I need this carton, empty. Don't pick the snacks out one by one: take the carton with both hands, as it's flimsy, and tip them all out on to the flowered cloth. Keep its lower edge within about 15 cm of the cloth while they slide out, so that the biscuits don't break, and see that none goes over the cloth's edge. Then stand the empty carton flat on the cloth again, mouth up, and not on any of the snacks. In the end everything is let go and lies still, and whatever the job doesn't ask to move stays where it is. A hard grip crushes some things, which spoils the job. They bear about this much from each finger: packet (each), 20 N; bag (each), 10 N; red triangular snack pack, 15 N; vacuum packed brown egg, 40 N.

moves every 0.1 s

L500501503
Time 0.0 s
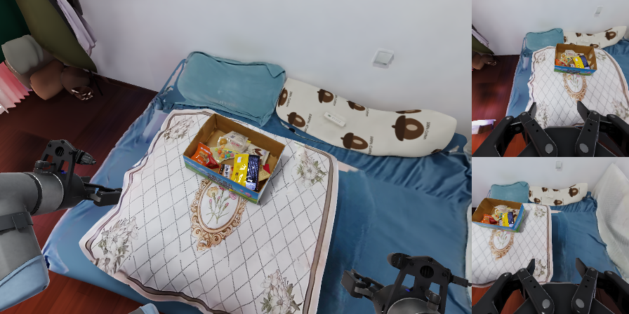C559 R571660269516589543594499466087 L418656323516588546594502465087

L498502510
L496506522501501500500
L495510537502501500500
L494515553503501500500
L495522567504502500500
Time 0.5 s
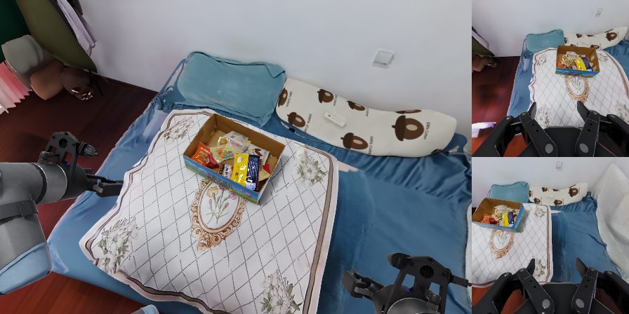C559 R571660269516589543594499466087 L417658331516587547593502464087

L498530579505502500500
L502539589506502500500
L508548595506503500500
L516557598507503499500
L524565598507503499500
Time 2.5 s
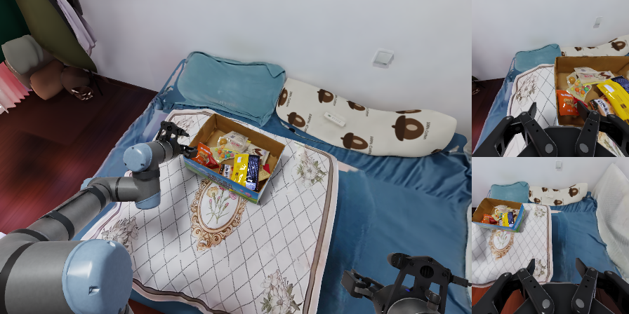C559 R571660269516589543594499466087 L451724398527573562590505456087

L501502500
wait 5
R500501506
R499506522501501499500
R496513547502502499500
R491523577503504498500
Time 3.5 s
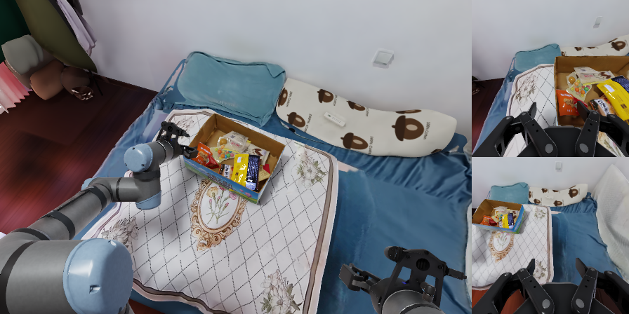C559 R570661274517589543594499465087 L451724398527573563590505456087

R483536604504506497500
R473551627505507496500
R475544603504506497500
R465556612505506497500
R453569617507507497500
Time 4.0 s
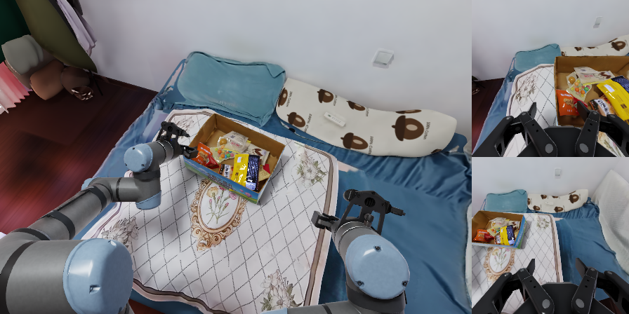C559 R564673306522586546591498459087 L451724398527573562590505456087

R460558593506506497500
R449572599508506497500
R439584598509507498500
R449570576507505498500
R440581575508506499500
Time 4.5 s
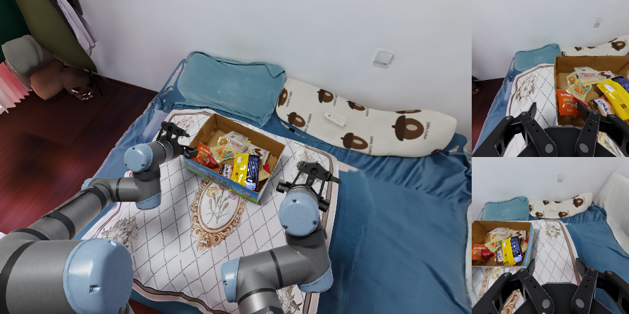C559 R550693334527582550589499454087 L451724398527573562590505456087

R436587568509506499500
R448570551508504499500
R446574545508504499500
R448571537508504499500
R452567530507504500500
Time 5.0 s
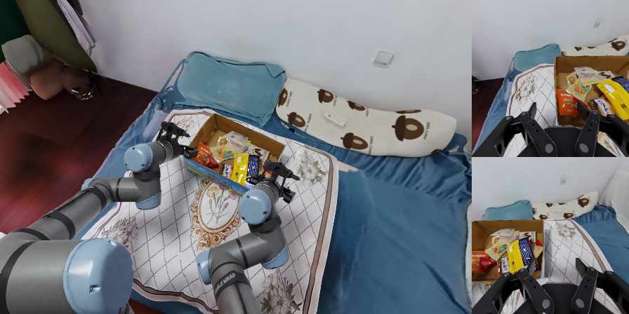C559 R532717353531577556586502449087 L451724398527573562590505456087

R461555522506503500500
R473538514504502500500
R484523508
R492513504
R496507502
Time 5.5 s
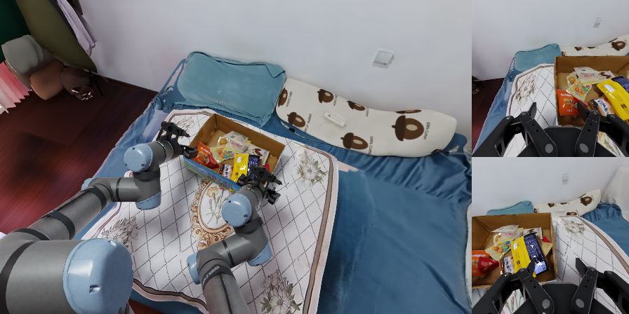C559 R524728357532574559585505447087 L451724398527573562590505456087

R498504501
hold
hold
hold
hold
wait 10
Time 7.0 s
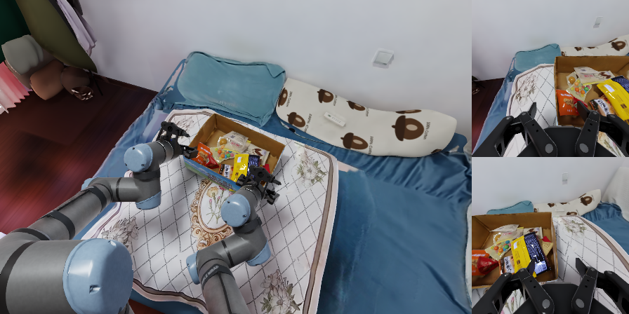C559 R524729357533574559585505447087 L451724398527573562590505456087

R502504502500500500460 L501504502500500500460
R503508503500500500460 L502508504500500500460
R504511505500500500460 L503512506500500500460
R504514506 L504515507
R504514506500500500460 L504515507499501500460
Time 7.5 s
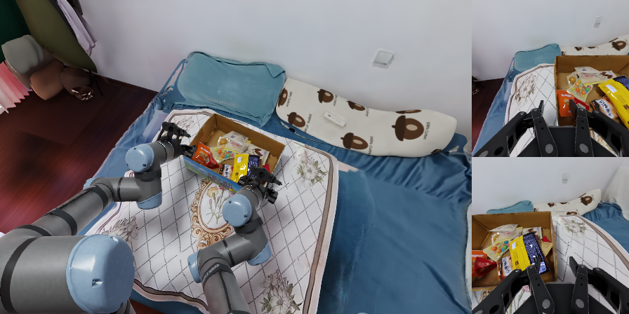C559 R525731358533574559585505447059 L451726399527573563589505456053

R504514506500500500460 L504514506499501500466
R503512505500500500473 L503512505499500500477
R503511505500500500477 L504511505500500500477
R502510505500500500479 L503510504500500500489
R502510505500500500489 L503510504
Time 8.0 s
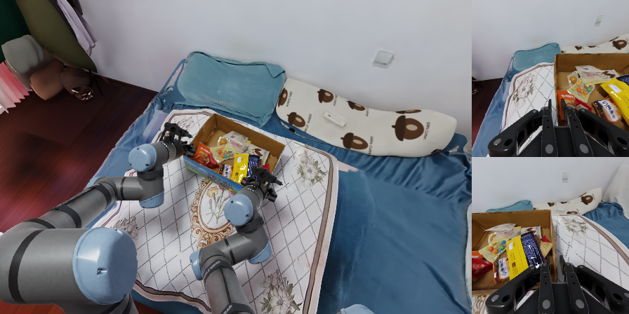C559 R526734360532574559585505447025 L452729401527573562589505455024

R502509504 L503509504
R502509504 L502509504
R502508503 L502508503
R502507503 L502507503
R502507503 L502507503
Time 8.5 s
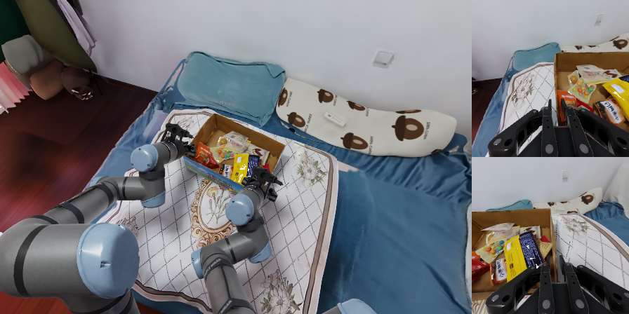C559 R527736361532574559585505447025 L453731402527573562589505455024

R501506503 L502506502
R501506503 L502506502
R501505503 L502506502
R501505502 L502506502
R501505502 L502505502
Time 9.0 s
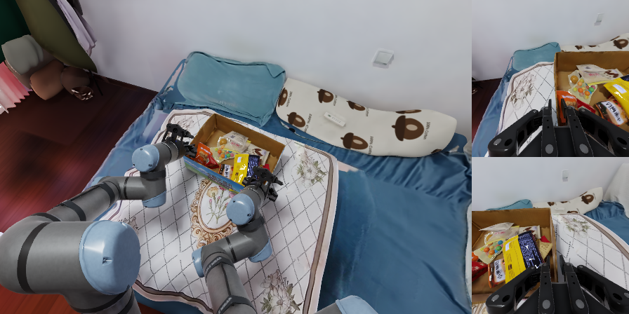C559 R527737361532574559585505447025 L453733402527573562589505455024

R501505502 L502505502
R501505502 L501505502
R501505502 L501505502
R501505502 L501505502
R501505502 L502506502
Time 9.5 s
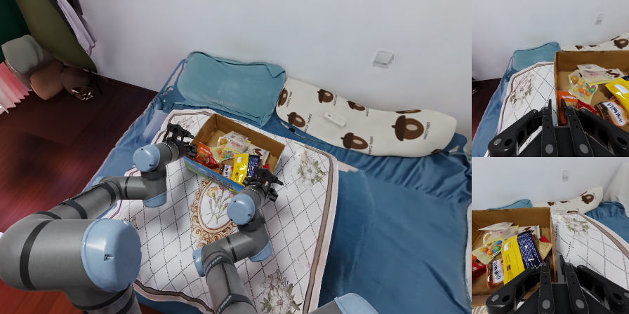C559 R528738362532574559585505447025 L453734403527573562589505455024

R501505502 L502505502
R500504502 L501504501
R500503502 L501503501
R500503501 L501503500
R500502501 L501502500
R500502501 L501502500
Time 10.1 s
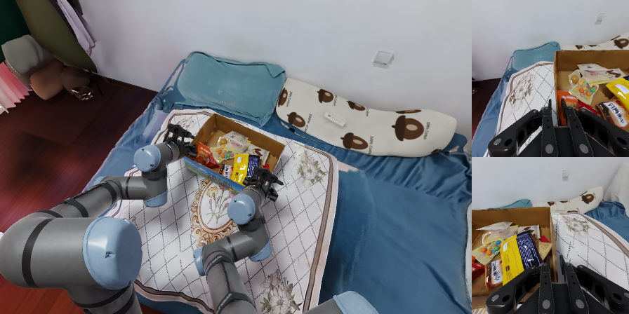C559 R528739362532574559585505447025 L453735403527573562589505455024

hold
hold
hold
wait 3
R500500499500500500476 L500500500500501500476
R500500499500500500476 L500500500500501500476
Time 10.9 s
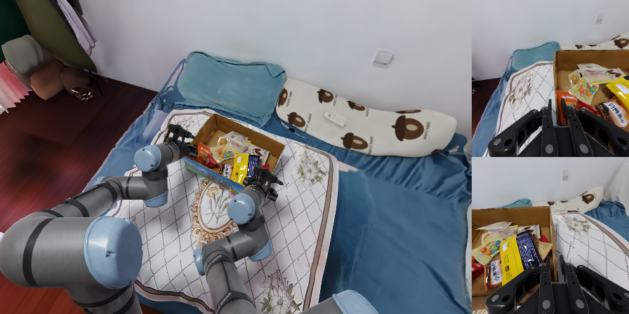C559 R528739362533574559585505447025 L454735403527574562589505455024

R500500499500500500476 L500500500500501500476
hold
R500500499500500500482 L499500500500500500490
R500500500500500500495 L499500500500500500494
R500500500500500500495 L499500500500499500494
R500500500500500500495 L499500500500499500494
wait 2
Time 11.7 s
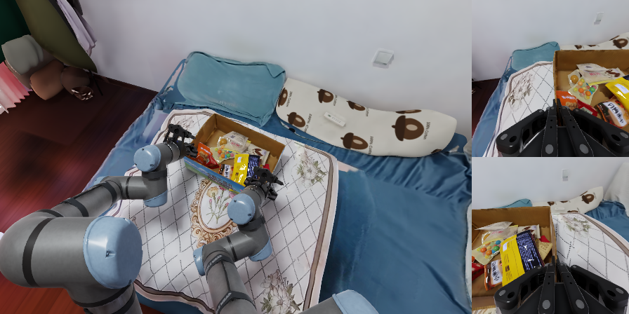C559 R528739362532574559585505447005 L454735403528573562589505455006

hold
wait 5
R500494500 L499494500
R500488499 L499488500
R500482499 L499482499
R500481500 L500481500
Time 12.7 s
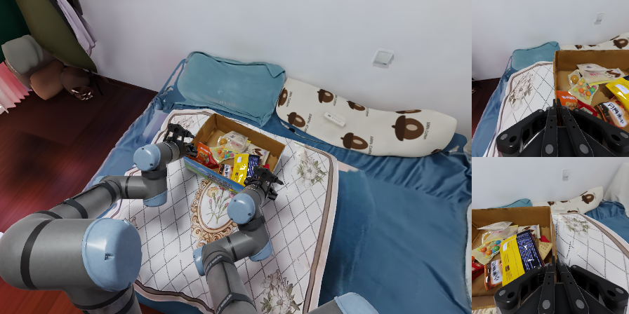C559 R528738362532574559585505447005 L454733403527574562589504455005

R500479498 L499479498
R499478496 L499478496
R499476494 L498476494
R499479494 L498479494
R499481491 L498481491
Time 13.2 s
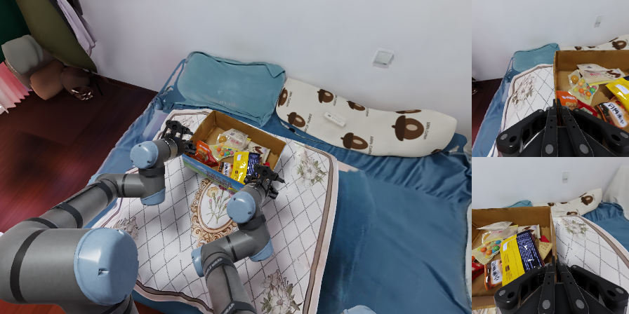C559 R527732361532574559585505447005 L453727402527574562589505455005

R499481489 L498482489
R499481487 L498482487
R499483489 L498484488
R498484487 L497486486
R498485486499500499495 L497487483499500500494
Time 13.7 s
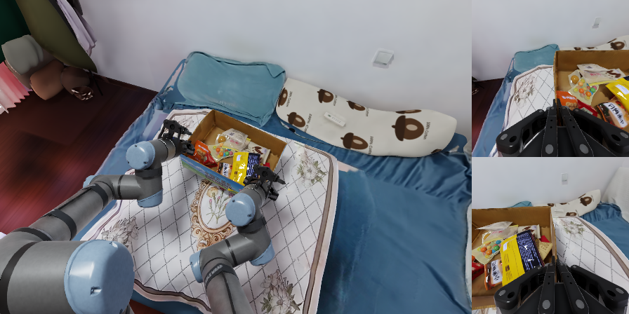C559 R527727357532574559585505447005 L453723399527574562589505455005

R498485484 L496488481
R499487486 L497490483
R499488485499499499495 L496491482498499500494
R499488484 L496493480
R499488483498499499495 L496493479498499499494
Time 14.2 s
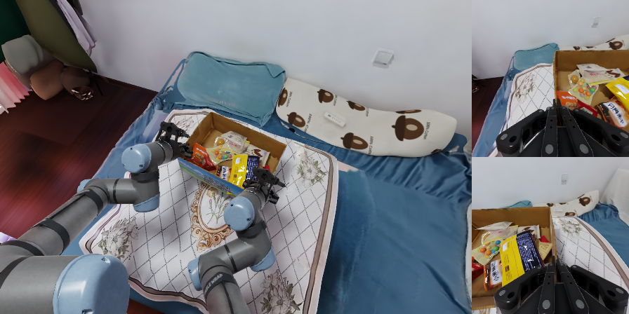C559 R526724353532575558585503448005 L452720393527574561589504456005

R498488482498499500495 L495494477498498499494
R498488481497499500495 L495494476497498499494
R498488481497498500495 L495494476497498499494
R498490483 L496494479497498500494
R498490483498498500495 L496494479
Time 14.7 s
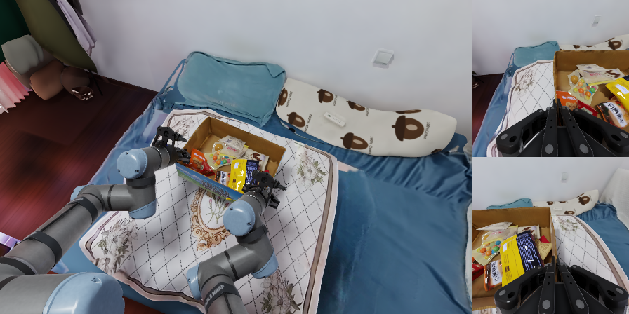C559 R525721347532576556586502449005 L450718386526576559590502457005

R498491483498498500495 L495494479497498500494
R498490482497498500495 L495494478497498501494
R498490482497499500495 L495494477497498501494
R498490481497499500495 L495493477497498501494
R498490481497499501495 L495493476497499501494
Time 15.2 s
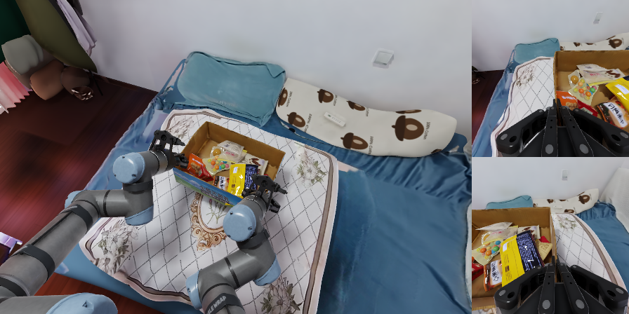C559 R525718341531578554587500451005 L449717379525578557591501459005

R498491481497499501495 L495493476497499501494
R498491481497498501495 L495493476497499501494
R497491481496498501495 L495493477496499501494
R497491481496499502495 L495493477496499502494
R497491480495499502495 L495492477495498502494
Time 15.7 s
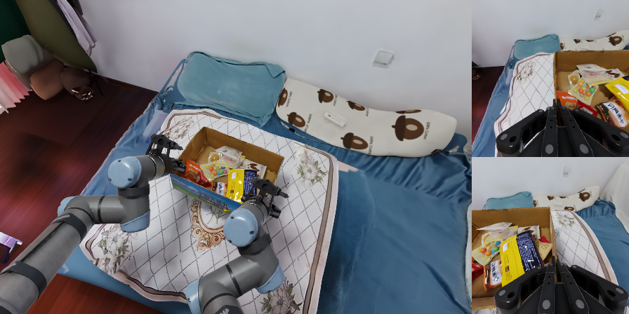C559 R524716336529581552588499452005 L448715372523581554592500460005

R497491480495499502495 L495492476495498503494
R497491480495499503495 L495492476495498503494
R498491480494499503495 L495492476495499503494
R498491480494499503495 L495492476495499503494
R498491481495499502495 L495492478495499502494
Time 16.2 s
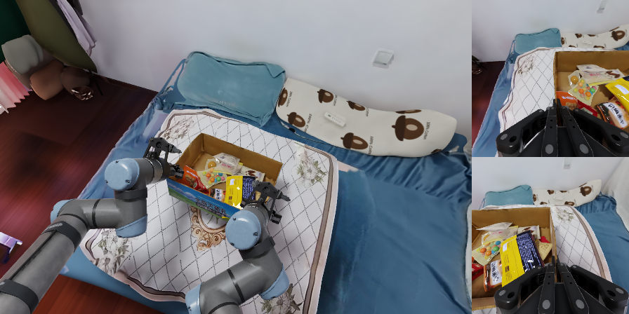C559 R523713329526584547588499453005 L446713365520584550592501461005

R498491482494499502495 L495492478494499503494
R498491482494499503495 L495492477494499503494
R498491481493499503495 L495492477493499504494
R498490481493499503495 L495491477493499504494
R498490480493499504495 L496490477493499504494
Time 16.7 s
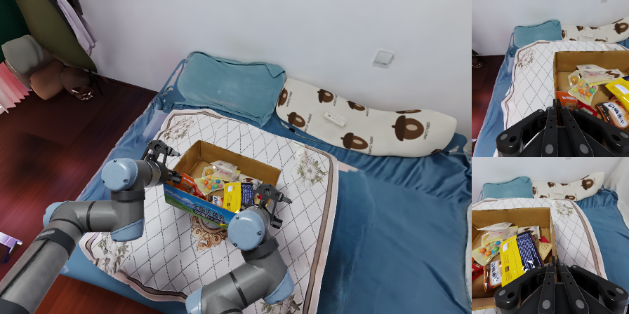C559 R522711323523588541589498455005 L445711358517588544593501462006

R498490480493499504495 L495490477492499504494
R498491484494499503495 L496492480494499503494
R498491484494499503495 L496492480493499503494
R498492483493499503495 L496492480493499503494
R498492482492499503495 L496492479492499503494
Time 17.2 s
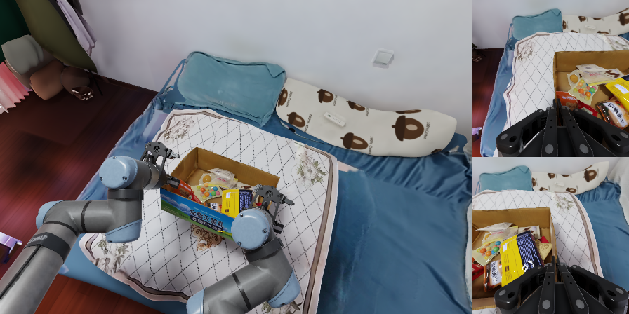C559 R521709318519592535590498456005 L443709352514592537593501463006

R498491481492499504495 L496492478492499504494
R498491481491499504495 L496492477492499504494
R498492483492499503495 L496492479493499504494
R498492483492499503495 L496492479492499504494
R498492482491499504495 L496492479491499504494
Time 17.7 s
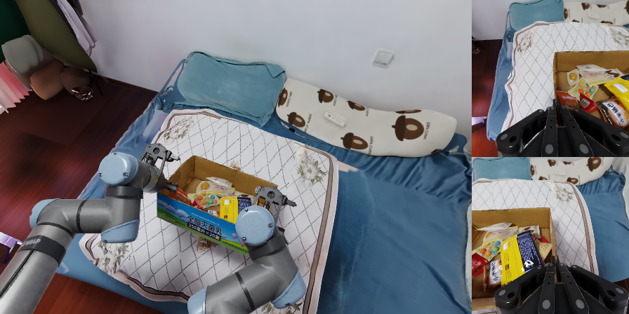C559 R520707312515595526590498457005 L442707345509595529593502464006

R498492481491499504495 L496492478490499504494
R498492480490499504495 L495492477490499504494
R498492482491499504495 L496493479491499504494
R498492482490499504495 L496493479490499505494
R498493482489499505495 L496493478489499505494
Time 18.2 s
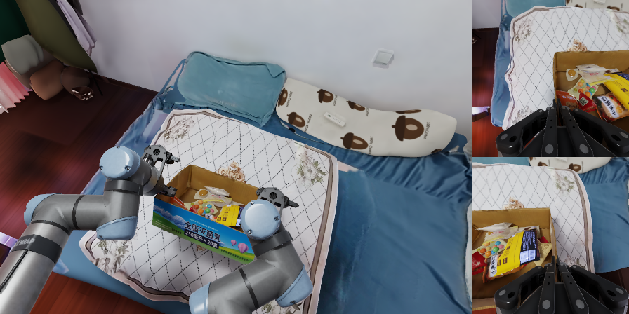C559 R519706306511598517591497458005 L441705339505598519594502465005

R498493481488499505495 L495493477488499505494
R498493482488499505495 L495493478488499505494
R498494481487499505495 L495494477487499505494
R498494481486499505495 L495494477487499506494
R498494480485499505495 L495495476486499506494
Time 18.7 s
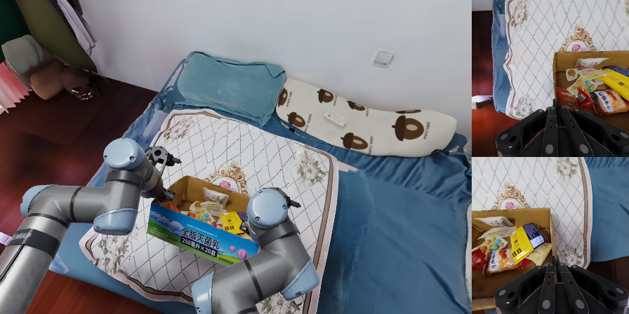C559 R518704300505600503592497460005 L439703332500600506594502466005

R498495484488500505495 L496496480488499505494
R498495483487500505495 L496496480488499505494
R498495483487500505495 L496496480487499506494
R498495481486499505495 L495496478486499506494
R498496484488499504495 L496496482488499505494
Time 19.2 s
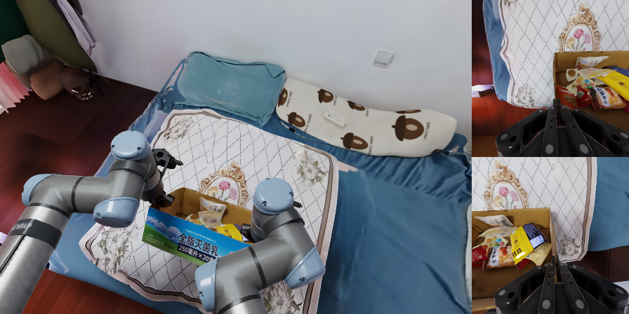C559 R517703294500599489592496461005 L438702325494600492594503466006

R498496484486499505495 L496496480486499506494
R498496483484499506495 L495496480484499507494
R499496485485499506495 L496496482485499506494
R499496486483499507495 L496497484482499507494
R499496488481500507495 L497497486480499508494
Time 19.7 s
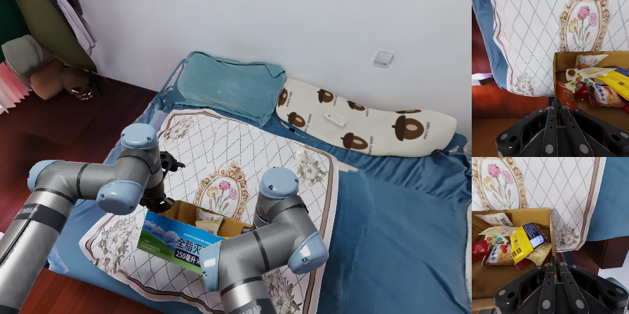C559 R516702289494596474593496463005 L437701320488596476594503467006

R500498492478500508495 L497498490478500509494
R500500495476500508495 L498500494476500509494
R501502499475500509495 L499502498475500509494
R502504502474500509495 L500504501474500510494
R503506505474500509495 L501506504474500510494
